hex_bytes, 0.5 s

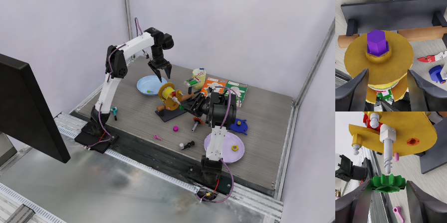R 91 865 954, -71 13 69, 43 86 28, 40. L -19 809 1123, 11 99 3, 85 -11 52, 41. Camera 1006, 0 69 73, 100 0 0

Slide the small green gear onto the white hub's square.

8037FC80380A8037F1FFF8028008668568257D78A6
